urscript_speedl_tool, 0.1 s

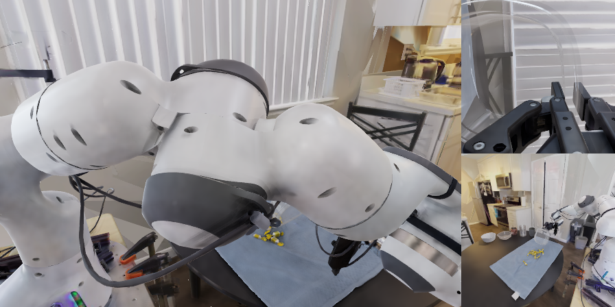R 202 360 600, -58 -11 81, 6 -99 -9, 17. Camera 579, 0 41 91, 100 0 0

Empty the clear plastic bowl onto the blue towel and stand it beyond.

speedl(in_tool([-0.004, 0.009, 0.009, 0.15, 0.05, 0.02]), a=5)
rq_move(254)
